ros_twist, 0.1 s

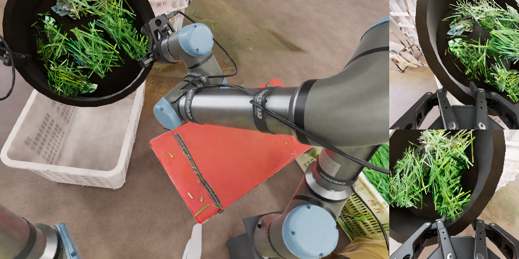R 631 -59 244, 63 32 -71, 52 -85 8, 61. L 671 339 250, 54 -45 -71, -69 -72 -7, 61. Camera -2 -3 857, 46 -21 -86, -21 -97 12

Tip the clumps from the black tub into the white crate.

right_twist: {linear: {x: 0.050, y: 0.030, z: -0.004}, angular: {x: -0.02, y: -0.24, z: 0.01}}
right_gripper: {position: 0.022}
left_twist: {linear: {x: 0.041, y: 0.031, z: -0.002}, angular: {x: -0.06, y: -0.26, z: -0.01}}
left_gripper: {position: 0.021}
